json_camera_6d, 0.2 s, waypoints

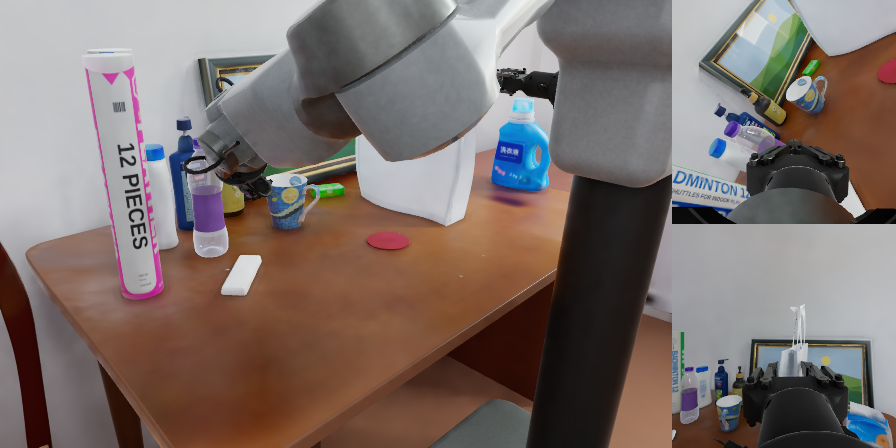R 271 -307 1084, -85 -26 46, 52 -34 78, 41. L -162 -61 927, -17 18 97, 74 67 1, 0. Camera 446, 0 -93 -38
{"right": {"position": [0.271, -0.307, 1.084], "rotation": [0.049, -0.904, -0.425, 0.523, -0.339, 0.782], "gripper": 0.041}, "left": {"position": [-0.162, -0.061, 0.927], "rotation": [0.653, -0.717, 0.243, 0.738, 0.674, 0.005], "gripper": 0.000}}

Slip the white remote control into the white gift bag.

{"right": {"position": [0.271, -0.307, 1.084], "rotation": [0.050, -0.903, -0.426, 0.522, -0.341, 0.782], "gripper": 0.040}, "left": {"position": [-0.163, -0.049, 0.920], "rotation": [0.601, -0.755, 0.262, 0.784, 0.621, -0.008], "gripper": 0.040}}
